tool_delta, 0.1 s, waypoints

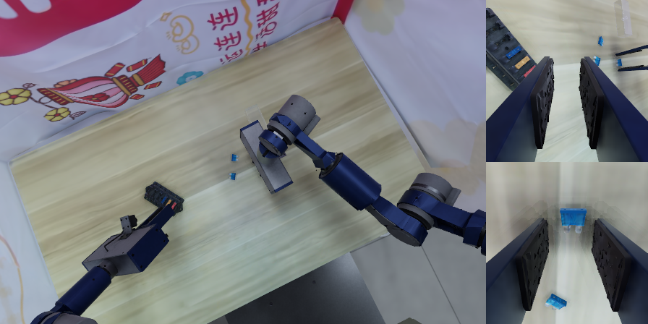R 55 845 122, 0 100 1, 48 1 -88, 31. L -171 747 1, 40 71 58, 79 -59 19, 18. Camera 868, 1 99 16, 100 -1 0

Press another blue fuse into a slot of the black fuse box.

R500500506500500500501 L498501501499500500500
